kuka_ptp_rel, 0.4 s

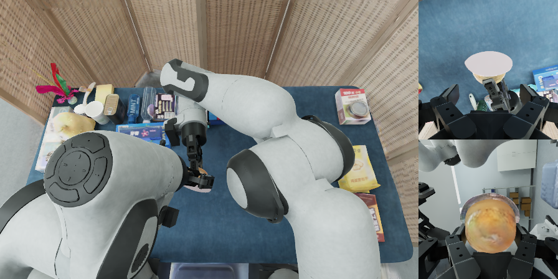R joints 21 51 10 -82 30 38 -101, 293 49 252, -97 -18 16, -15 -10 -98, 63. L joints -6 -61 -23 -161 -28 117 135, 275 63 339, 24 -17 -96, 21 97 -12, 85. Camera 152 -11 852, 39 5 -92, 9 -100 -2

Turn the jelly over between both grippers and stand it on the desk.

R: PTP_REL {A1 0.13, A2 -0.15, A3 -0.16, A4 -0.16, A5 0.02, A6 0.05, A7 -0.09}
R: GRIP(50.0)
L: PTP_REL {A1 -0.38, A2 2.17, A3 -1.51, A4 -2.06, A5 -1.55, A6 4.32, A7 0.38}
L: GRIP(85.0)
